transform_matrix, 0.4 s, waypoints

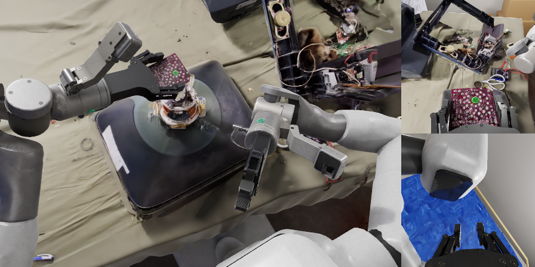R 191 -28 565, -44 62 64, 54 -39 75, 26. L 466 -33 455, 6 -88 -47, -99 -9 4, 72. Camera 196 40 1007, 23 -12 -97, -47 -88 0
right matrix: -0.714 0.541 -0.444 0.191 -0.680 -0.387 0.623 -0.028 0.165 0.747 0.644 0.565; gripper: 0.026
left matrix: 0.080 -0.995 0.064 0.466 -0.462 -0.094 -0.882 -0.033 0.883 0.041 -0.467 0.455; gripper: 0.072

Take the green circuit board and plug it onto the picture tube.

right matrix: -0.714 0.541 -0.445 0.191 -0.681 -0.387 0.622 -0.028 0.164 0.747 0.644 0.565
left matrix: 0.080 -0.995 0.064 0.465 -0.463 -0.094 -0.882 -0.036 0.883 0.041 -0.468 0.464
